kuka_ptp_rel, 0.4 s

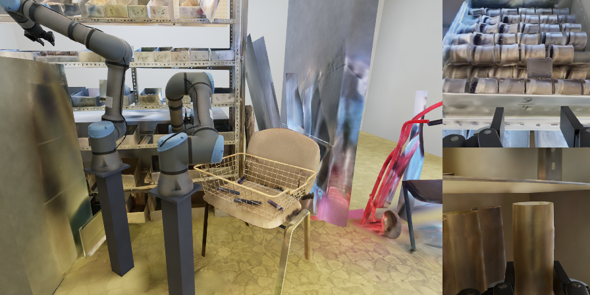R joints -50 -144 -86 16 86 -88, 763 211 242, 68 49 -55, 45 32 83, 32. L joints 36 -78 -76 -110 28 82, 78 757 826, 69 55 -47, 63 -78 0, 50. Camera -669 -865 647, 82 49 -29, 52 -86 0

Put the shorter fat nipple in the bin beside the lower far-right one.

R: PTP_REL {A1 -0.01, A2 2.02, A3 0.48, A4 -9.58, A5 0.32, A6 0.42}
R: GRIP(4.7)
L: GRIP(49.6)
